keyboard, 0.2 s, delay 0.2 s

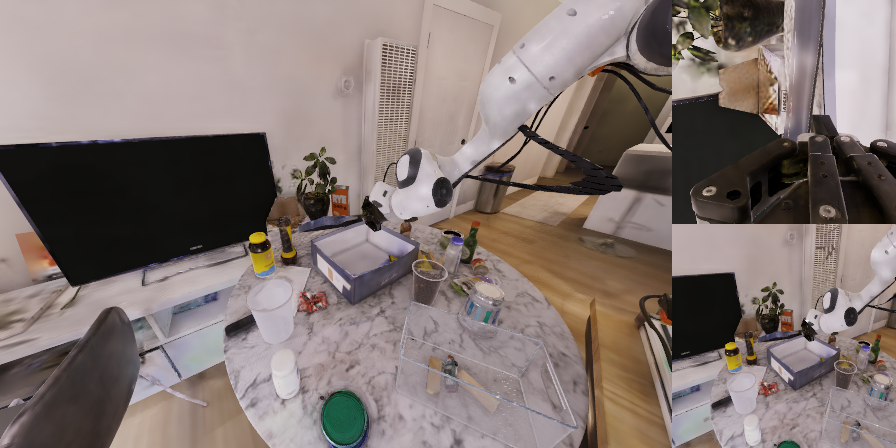R 86 325 713, -45 50 74, 21 87 -46, 2. Camera 527, -1 44 90, 100 3 0

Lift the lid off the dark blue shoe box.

> f8 x2
